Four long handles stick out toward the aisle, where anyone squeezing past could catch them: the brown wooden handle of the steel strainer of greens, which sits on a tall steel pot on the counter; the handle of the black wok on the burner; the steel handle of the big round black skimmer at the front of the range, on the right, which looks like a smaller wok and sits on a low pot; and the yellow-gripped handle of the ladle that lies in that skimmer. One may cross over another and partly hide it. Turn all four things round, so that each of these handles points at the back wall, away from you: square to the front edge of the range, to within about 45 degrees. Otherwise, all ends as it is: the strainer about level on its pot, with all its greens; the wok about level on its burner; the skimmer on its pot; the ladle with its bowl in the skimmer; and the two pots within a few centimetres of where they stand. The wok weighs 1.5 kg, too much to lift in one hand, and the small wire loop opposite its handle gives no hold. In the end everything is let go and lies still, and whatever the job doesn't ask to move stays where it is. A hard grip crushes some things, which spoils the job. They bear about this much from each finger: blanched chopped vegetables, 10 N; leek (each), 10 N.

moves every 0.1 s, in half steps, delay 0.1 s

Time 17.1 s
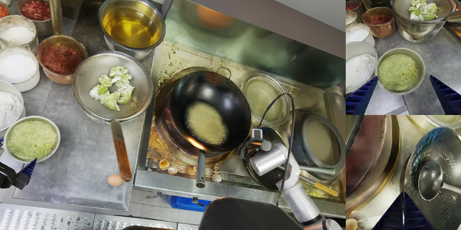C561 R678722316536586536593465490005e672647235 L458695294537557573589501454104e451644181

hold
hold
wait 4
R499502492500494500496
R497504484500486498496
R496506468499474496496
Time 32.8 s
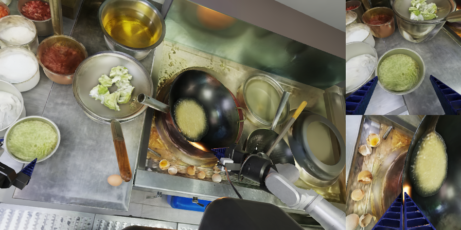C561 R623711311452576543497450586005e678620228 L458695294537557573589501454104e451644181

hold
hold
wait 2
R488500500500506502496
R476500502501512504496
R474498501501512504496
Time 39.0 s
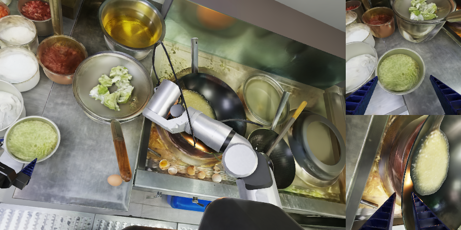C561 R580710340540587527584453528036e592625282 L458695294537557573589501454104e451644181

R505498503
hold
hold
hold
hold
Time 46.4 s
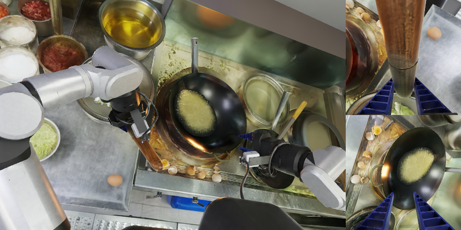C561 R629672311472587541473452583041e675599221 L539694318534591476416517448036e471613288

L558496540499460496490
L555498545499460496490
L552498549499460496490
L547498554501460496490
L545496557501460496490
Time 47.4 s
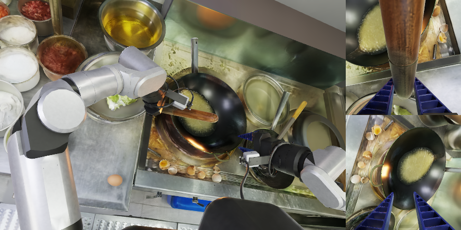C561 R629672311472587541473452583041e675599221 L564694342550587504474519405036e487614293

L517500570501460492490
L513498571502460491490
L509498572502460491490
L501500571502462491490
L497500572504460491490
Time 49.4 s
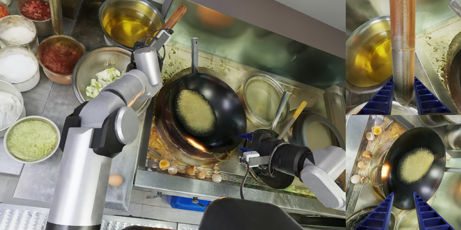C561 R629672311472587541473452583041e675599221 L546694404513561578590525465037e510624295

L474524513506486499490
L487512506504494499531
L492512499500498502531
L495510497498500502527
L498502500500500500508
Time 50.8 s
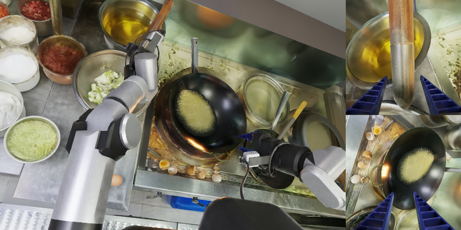C561 R629672311472587541473452583041e675599221 L541698406506558581593526475067e511630294

L502472465
L503464449
L504454436
L501450431497502494500
L483424432
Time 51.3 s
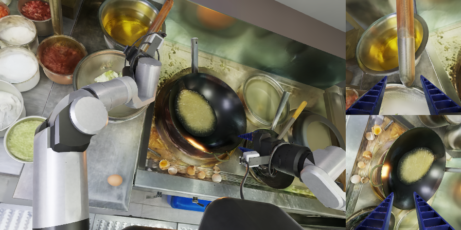C561 R629672311472587541473452583041e675599221 L538689396505557582593527475067e493623295

L472408428
L473416444e427476477
L484438458e448496481
L494474477
L499490494
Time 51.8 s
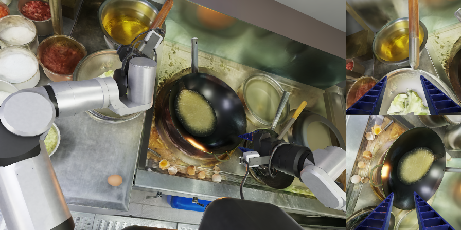C561 R629672311472587541473452583041e675599221 L531672382506558581593526475067e475617291

hold
hold
hold
hold
hold
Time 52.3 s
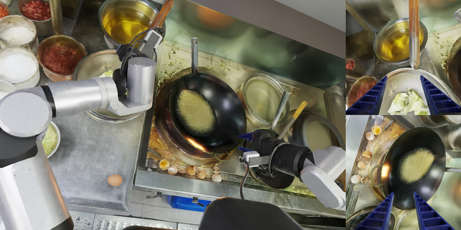C561 R629672311472587541473452583041e675599221 L531671382506558581593526475067e475617290

hold
hold
hold
hold
hold
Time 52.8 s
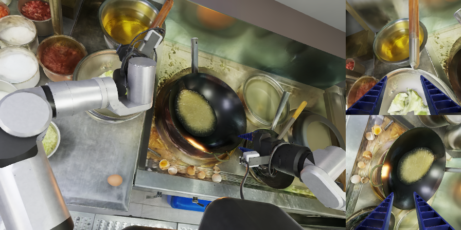C561 R629672311472587541473452583041e675599221 L531671382506558581593526475067e475617290

hold
hold
hold
hold
hold
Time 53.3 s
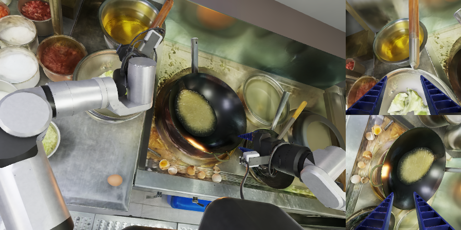C561 R629672311472587541473452583041e675599221 L531671382506558581593526475067e475617290

done
